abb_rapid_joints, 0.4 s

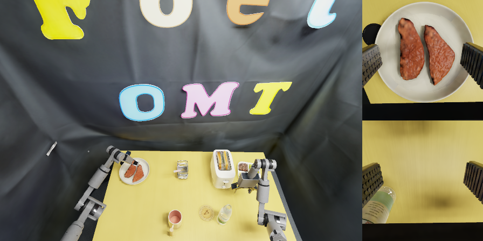R joints -61 80 119 -106 18 140 -2, 455 -419 152, 0 -1 -100, -3 -100 1, 81. L joints 27 86 -77 -62 -30 93 -13, 663 297 139, 34 -14 -93, -34 -94 1, 81. Camera -51 -6 1287, 70 -3 -71, -1 -100 3
T_ROB_R: MoveAbsJ [-60.6,80.1,119.2,-105.8,17.8,139.9,-1.6], vmax, fine, tool0;
T_ROB_R: g_MoveTo 80.6;
T_ROB_L: MoveAbsJ [27.2,85.9,-77.1,-61.9,-30.4,92.6,-13.2], vmax, fine, tool0;
T_ROB_L: g_MoveTo 80.6;

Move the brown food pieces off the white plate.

T_ROB_R: MoveAbsJ [-60.2,79.9,119.2,-105.3,17.7,139.7,-1.7], vmax, fine, tool0;
T_ROB_L: MoveAbsJ [30.0,84.1,-69.6,-52.1,-34.7,80.2,-12.7], vmax, fine, tool0;
